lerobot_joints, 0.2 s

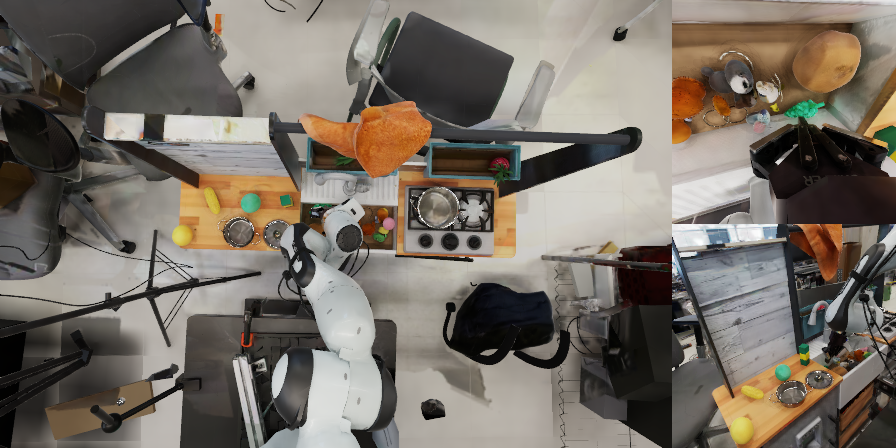R joints -19 75 17 -88 11 176 -27, 677 -24 -42, 29 22 -93, -3 98 22, 0. Camera 567 -58 1123, 5 -1 -100, 9 -100 1
{"j1.pos": -19.2, "j2.pos": 75.3, "j3.pos": 17.0, "j4.pos": -88.0, "j5.pos": 11.0, "j6.pos": 176.1, "j7.pos": -27.2, "grip.pos": 0}

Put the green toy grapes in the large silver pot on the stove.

{"j1.pos": -19.6, "j2.pos": 73.8, "j3.pos": 17.8, "j4.pos": -90.7, "j5.pos": 9.9, "j6.pos": 178.4, "j7.pos": -27.3, "grip.pos": 0}
